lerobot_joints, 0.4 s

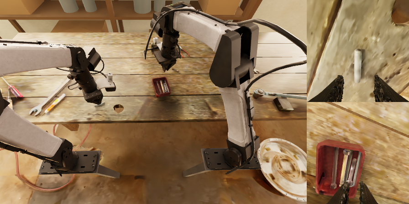R joints 31 131 125 -80 1 10, 393 -73 106, 6 1 -100, 35 -94 1, 14. L joints -14 93 57 -54 0 50, 259 246 44, 0 0 -100, -90 -43 0, 35. Camera -83 1 556, 54 -2 -84, -2 -100 1
{"right_j1.pos": 31.1, "right_j2.pos": 130.8, "right_j3.pos": 124.6, "right_j4.pos": -79.8, "right_j5.pos": 1.2, "right_j6.pos": 10.2, "right_grip.pos": 15, "left_j1.pos": -13.9, "left_j2.pos": 92.7, "left_j3.pos": 57.3, "left_j4.pos": -54.4, "left_j5.pos": -0.2, "left_j6.pos": 49.9, "left_grip.pos": 37}

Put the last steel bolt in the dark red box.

{"right_j1.pos": 20.9, "right_j2.pos": 143.3, "right_j3.pos": 139.8, "right_j4.pos": -82.2, "right_j5.pos": 1.4, "right_j6.pos": -28.5, "right_grip.pos": 37, "left_j1.pos": -13.9, "left_j2.pos": 92.7, "left_j3.pos": 57.3, "left_j4.pos": -54.4, "left_j5.pos": -0.2, "left_j6.pos": 49.9, "left_grip.pos": 37}
